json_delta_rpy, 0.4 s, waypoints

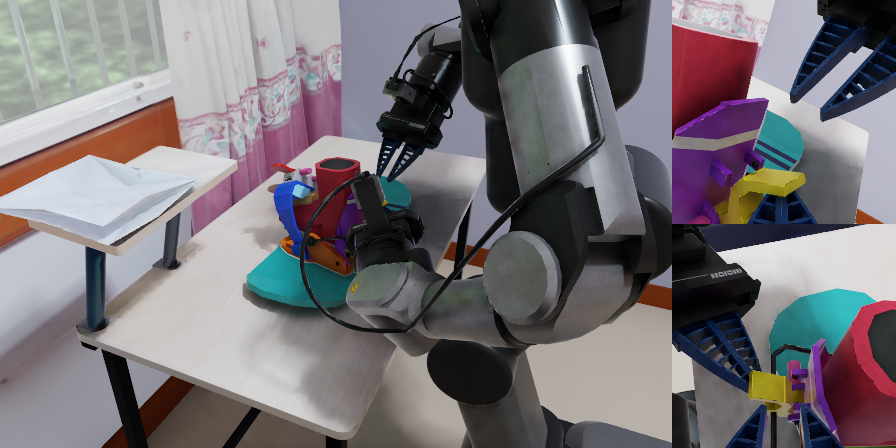R 215 -28 194, 19 74 -64, 97 -25 0, 18. L 202 21 148, 40 -92 0, -85 -37 37, 0. Camera -64 816 601, 35 -79 -50, -91 -41 0

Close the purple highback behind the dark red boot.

{"right": {"position": {"x": -0.1, "y": 0.1, "z": -0.1}, "rotation": {"roll": 0.1, "pitch": 0.0, "yaw": 0.0}, "grip": 0.16}, "left": {"position": {"x": 7.1, "y": -0.4, "z": 2.2}, "rotation": {"roll": 0.3, "pitch": -0.2, "yaw": 0.0}}}
